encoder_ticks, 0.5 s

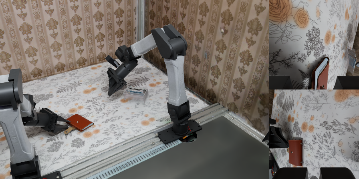R joints 11 103 66 -32 -46 6, 305 -116 80, 9 76 -65, 28 -64 -71, 0. L joints -11 93 28 13 41 -51, 251 117 26, 34 -74 -58, 24 -53 81, 24. Camera -630 252 762, 74 -39 -55, -47 -88 0
2177,3221,2798,1683,1522,2121,0,1923,3102,2370,2199,2519,1468,24

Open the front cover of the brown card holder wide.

2177,3221,2799,1683,1523,2121,0,1923,3102,2365,2204,2520,1463,24
